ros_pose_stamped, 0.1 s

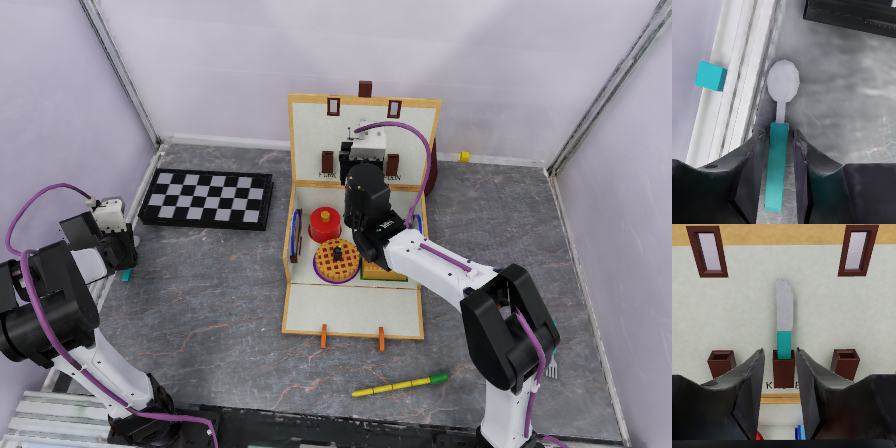R 506 -22 273, 100 4 2, 4 -100 0, 29. L 360 511 19, 68 21 -71, 25 -97 -5, 23. Camera -83 -12 884, 55 3 -83, 8 -100 2
right_pose: {position: {x: 0.5059, y: -0.0220, z: 0.2732}, orientation: {x: -0.699, y: -0.012, z: -0.715, w: 0.015}}
right_gripper: {position: 0.0293}
left_pose: {position: {x: 0.3597, y: 0.5114, z: 0.0193}, orientation: {x: -0.917, y: -0.107, z: -0.377, w: 0.071}}
left_gripper: {position: 0.0232}

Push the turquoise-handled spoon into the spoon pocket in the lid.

right_pose: {position: {x: 0.5059, y: -0.0219, z: 0.2735}, orientation: {x: -0.699, y: -0.012, z: -0.715, w: 0.016}}
right_gripper: {position: 0.0299}
left_gripper: {position: 0.0202}
